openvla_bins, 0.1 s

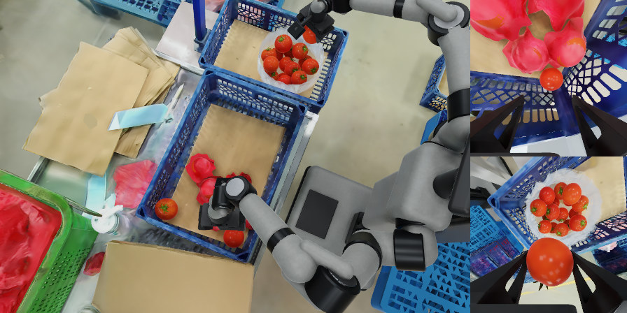R 264 -422 1289, 2 31 95, -62 -74 26, 70. L -26 200 1080, 16 51 85, 98 -1 -17, 83. Camera 1448, 0 -25 -97

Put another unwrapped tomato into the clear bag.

132 129 146 131 132 129 191 129 129 131 128 128 128 236
